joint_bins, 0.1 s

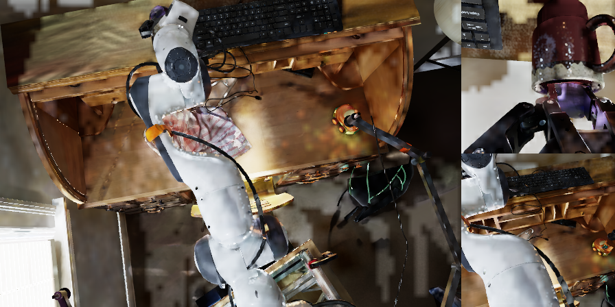R joints -8 37 -8 -55 6 144 -3, 885 -194 518, 77 -17 -61, 22 98 0, 29. Camera 291 -42 1385, 19 -12 -98, -54 -84 0

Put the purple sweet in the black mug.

128 128 128 128 128 128 128 12
